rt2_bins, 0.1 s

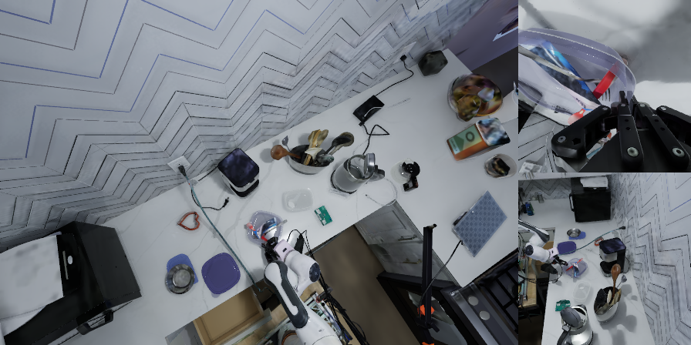R 439 -157 48, 57 24 -79, -66 70 -26, 6. Camera 426 -112 1348, 24 -18 -95, -60 -80 0

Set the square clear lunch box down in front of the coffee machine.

0 128 128 128 128 128 128 254
